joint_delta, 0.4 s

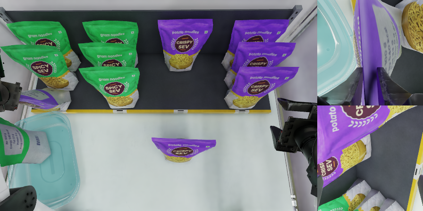R joints -11 77 91 -59 4 81, 352 -349 328, 69 -20 -69, -71 -2 -70, 85. L joints 9 113 134 -85 -31 -68, 402 436 300, 29 57 -77, 96 -17 24, 14. Camera 181 -22 902, 32 2 -95, 2 -100 -1

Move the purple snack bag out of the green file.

R500500500500500500501 L498487514517497498486
